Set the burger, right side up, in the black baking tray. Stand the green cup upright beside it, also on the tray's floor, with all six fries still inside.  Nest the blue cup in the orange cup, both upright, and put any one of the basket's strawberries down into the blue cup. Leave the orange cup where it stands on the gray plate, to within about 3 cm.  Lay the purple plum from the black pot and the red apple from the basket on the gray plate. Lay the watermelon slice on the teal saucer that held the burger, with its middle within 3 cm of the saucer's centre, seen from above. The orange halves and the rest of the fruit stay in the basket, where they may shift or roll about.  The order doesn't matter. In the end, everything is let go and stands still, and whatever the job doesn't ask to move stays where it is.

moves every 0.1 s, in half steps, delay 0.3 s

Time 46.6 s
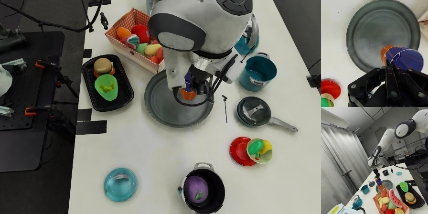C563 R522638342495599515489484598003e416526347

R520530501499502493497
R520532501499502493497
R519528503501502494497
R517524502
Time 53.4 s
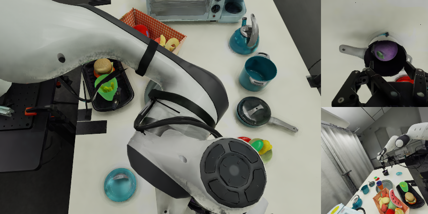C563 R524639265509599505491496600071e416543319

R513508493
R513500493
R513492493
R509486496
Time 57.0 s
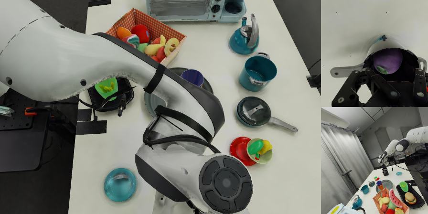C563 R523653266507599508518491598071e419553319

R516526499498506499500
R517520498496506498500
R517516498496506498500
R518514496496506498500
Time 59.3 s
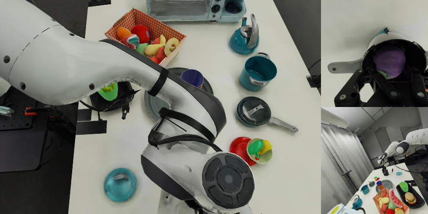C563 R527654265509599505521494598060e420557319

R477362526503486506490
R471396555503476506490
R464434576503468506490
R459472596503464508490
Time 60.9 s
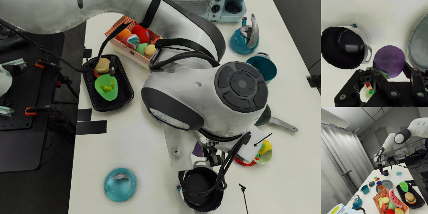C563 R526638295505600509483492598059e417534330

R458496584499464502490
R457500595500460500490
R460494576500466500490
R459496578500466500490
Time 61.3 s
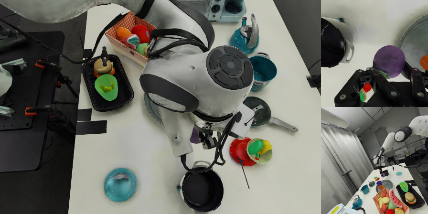C563 R524642306503600509470492595059e416531333

R457496581498462499490
R459498587498460499490
R461494574497466501490
R463500562497472501490
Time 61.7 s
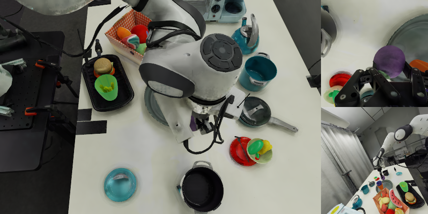C563 R523647317502599510458492590059e416530336

R464502547500476500490
R467506537500478500490
R470506532500478500490
R474500527498482499490
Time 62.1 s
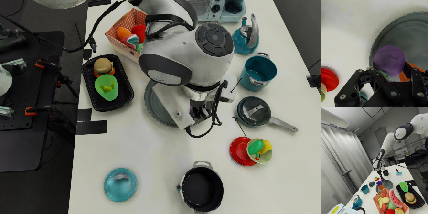C563 R521651327501600510447492585059e416529339

R479500523498484499490
R481502519500486500490
R483504516500486500490
R485504512500488500490
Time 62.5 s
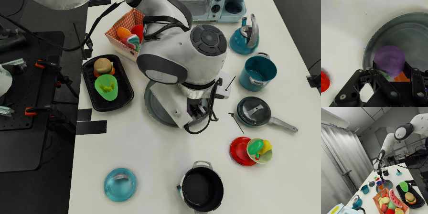C563 R519654330500600510444492582059e416529339

R486504513501488498490
R487500511501488498490
R487494511501488498490
R487492511500488500490
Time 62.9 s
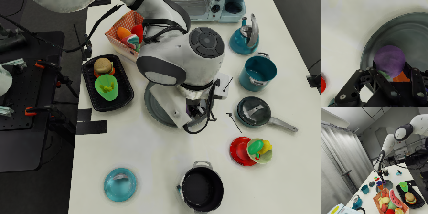C563 R518657331500600510443492582059e417530340

R487490511500488500490
R487490511500490500490
R486490513500490500521
R487490511500490500521
R487490511500490500521
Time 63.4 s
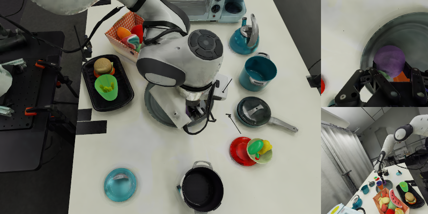C563 R518658331500600510443492582059e417531340

R488490510501494498514
R489488503501496498505
R489486499
R493486496
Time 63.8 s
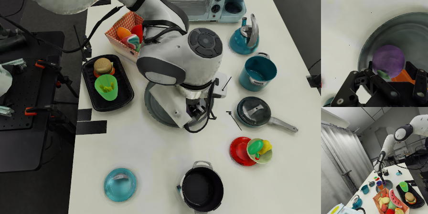C563 R518658332500600509439492579080e417530340

R495490497
R498496499
hold
R501504503
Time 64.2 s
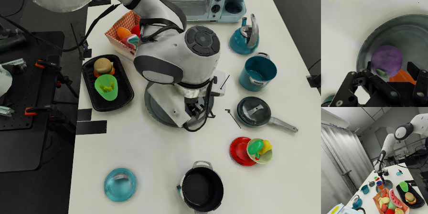C563 R517656332500600510438493578080e416529339

R504504502
R504504500
R504504500
R504504500
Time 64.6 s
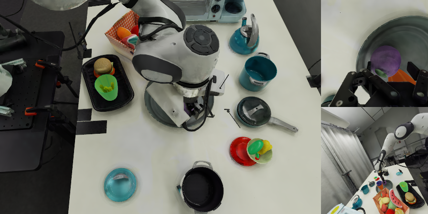C563 R516656332500600510438492578080e416528339

R504504500
R504504500
R504504500
R504504500
R504504500
R504504500
R504502500
R504502500
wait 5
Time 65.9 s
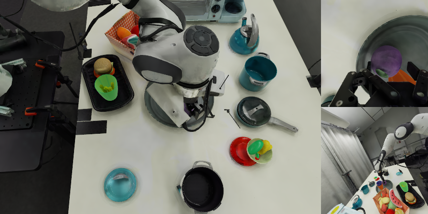C563 R516657332500600510438492578080e416528339

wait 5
R497470496
R497440494
R486398501498510499500
R469362511498518499500
R446364535497532496500
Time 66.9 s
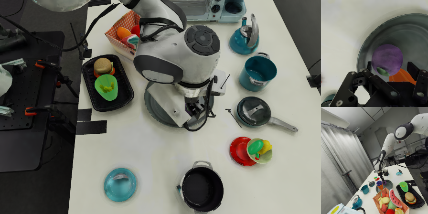C563 R518656332501600510438493578080e416528339

R422380558498542495500
R405418577498550495500
R401448581496554491500
R417472556497540492500
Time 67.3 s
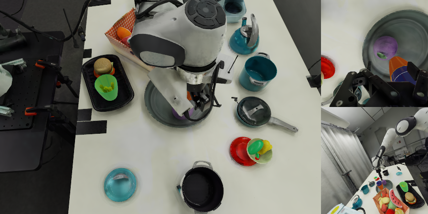C563 R519640334505600508446496584080e411520342

R417482551498540490492
R418482549497544489492
R430484533497536492494
R428480543496538491500
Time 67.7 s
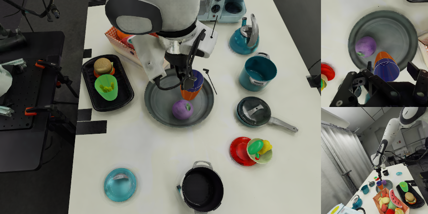C563 R511632346510599505465499594079e401509349

R425476549495544488500
R437478534494534490500
R430478542497538489500
R426476547495542488500
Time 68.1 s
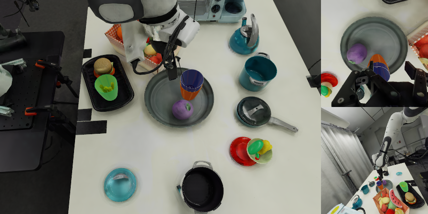C563 R504632354515599502484501599072e395504353

R438480533496534491500
R430480542497538489500
R427478548498542487500
R439482534498534490500
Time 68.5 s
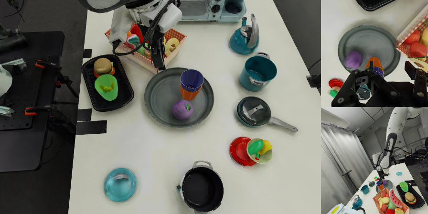C563 R498630362519598496503504600072e390500358

R433480542499536488500
R430478547499542488500
R442482533498534490500
R435482542498538490500
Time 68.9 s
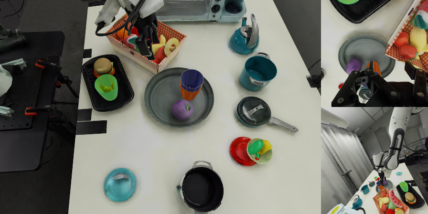C563 R492628370522597490521506598072e384498361

R428480546498544490500
R437484530497534492500
R431480536497538494500
R428480539495544493500
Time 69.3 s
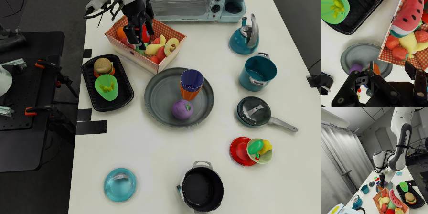C563 R486627378526595484539505592072e380496363

R439482526497534494500
R433482537495536493500
R430482538495540493500
R438484528497534494500
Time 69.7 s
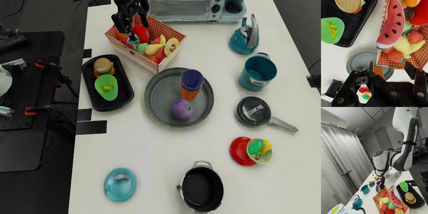C563 R480625386527594478556503583072e376494364

R441486530497534494500
R447488524495532493500
R450492519494530495500
R458492516494526495500
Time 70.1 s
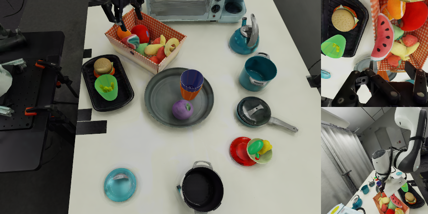C563 R473624395526593473571501571072e373494366

R471500503495518497500
R481506492496512498500
R488512485496508500500
R489518483496506500500
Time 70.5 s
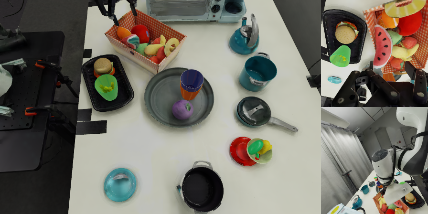C563 R468624399525592469579500562072e372493368

R491522482496506500500
R491524482497506501500
R492522485
R494516486
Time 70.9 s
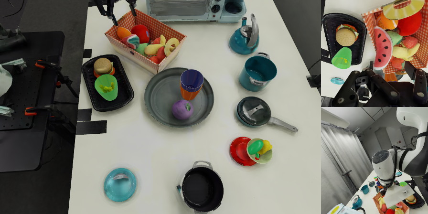C563 R468625399525591467581499559072e372494368

R495512488
R497508489
R498506490
R498504490
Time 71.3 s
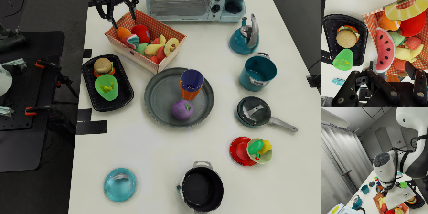C563 R467627398524591466582500557072e374494369

R498504490
R497504492
R497504494
R496504495
R494502499
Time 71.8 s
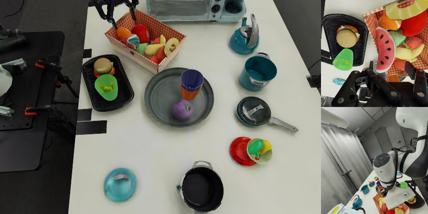C563 R467628397524591466582500557072e374494369

R496502500
R496500500
hold
hold
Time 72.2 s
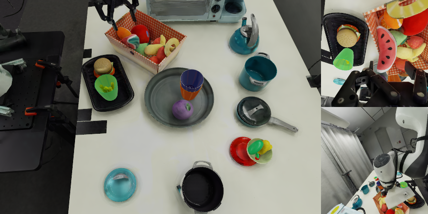C563 R467628397524591465582500557072e374494369

hold
hold
hold
hold
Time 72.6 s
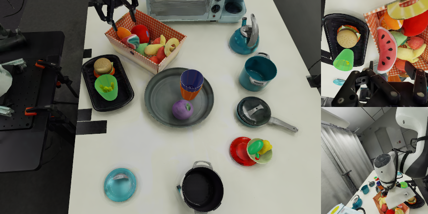C563 R467628397524591466582500557072e374494369

hold
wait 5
R505514496
R509528491
R514542487
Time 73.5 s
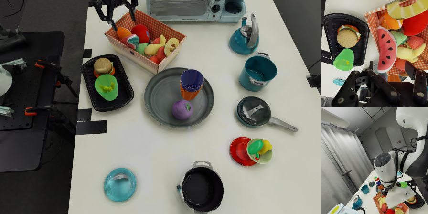C563 R467628396524591466582500557072e374494369

R516554486499500502500
R516548491
R518546491
R519540494
R523538494
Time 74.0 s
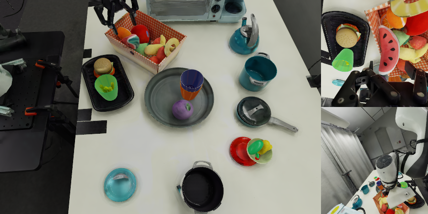C563 R467632394524591466582500558072e376495369

R522532496
R524530497498500499500
R523528499
R523528499
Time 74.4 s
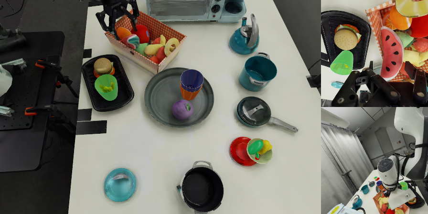C563 R468636393524591466582500558072e379496370

R524530497
R524528497
R523522499
R521518502
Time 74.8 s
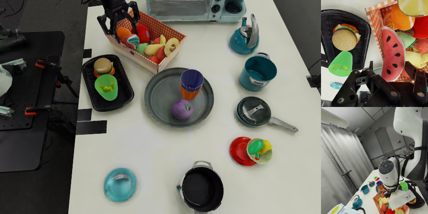C563 R468638392524591466582500558072e380497371

R520514504
R519514503
R519514503500500500460
R517512502500500500460
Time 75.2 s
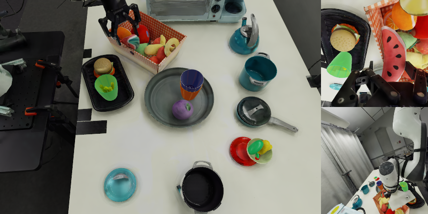C563 R469640391524591466582500558072e382498371

R512510502500500500460
R504506500500498500460
R500504500500498500460
R496500500500500500460
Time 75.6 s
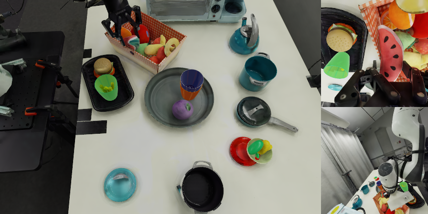C563 R471641392524591466582500558050e384499372

R496498500500500500460
R496498500500500500460
R496498500
R496498500
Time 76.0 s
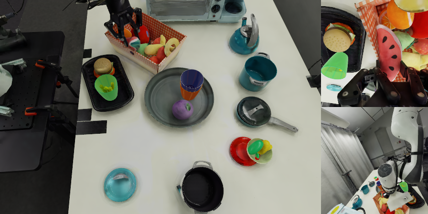C563 R472642392525591466581500558046e385500372

R496498500
R496498500
R496498500
R496498500
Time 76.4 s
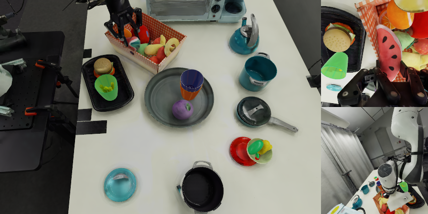C563 R472642392525591466581500558046e384500372

R496498498
R496498498
R496498498
R496498498
R496498498
R496496498
R498496499
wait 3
R500470500
R500442500
R499408477503498504490
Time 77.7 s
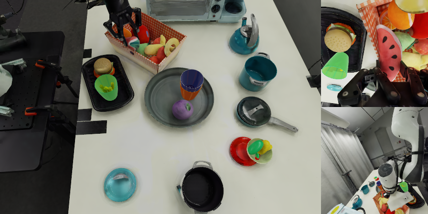C563 R471642392525591466581500558046e384499372

R497382451503496508490
R494406422505494512490
R490440402507494513490
R489476392509494514490
